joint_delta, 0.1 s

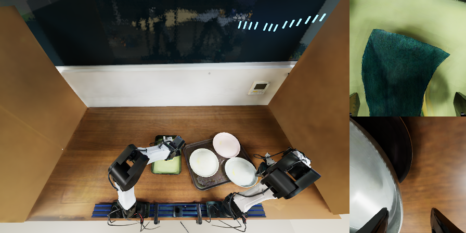R joints -59 108 69 -65 -5 -37, 157 -475 52, -5 25 -97, -36 -91 -22, 38. L joints -41 106 58 -24 -21 -50, 319 54 29, 44 10 -89, 23 -97 0, 85. Camera -62 3 879, 63 1 -78, 0 -100 -2

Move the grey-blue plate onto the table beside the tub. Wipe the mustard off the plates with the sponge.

R511499491509493501499 L508498485510503513499
